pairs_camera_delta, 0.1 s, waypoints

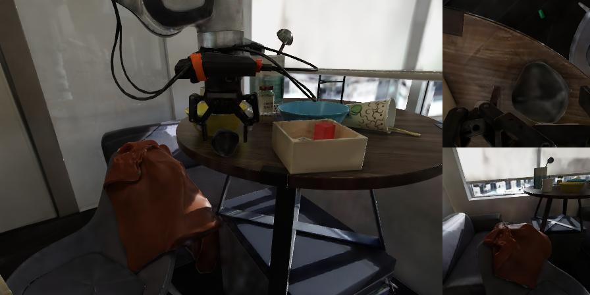R 8 -15 530, 5 93 37, -98 -2 20, 86. Camera 209, -5 -93 -36

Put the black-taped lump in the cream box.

position x=+1 y=+1 z=+2 rotation rx=-0.4 ry=+0.0 rz=+0.2 grip=-39
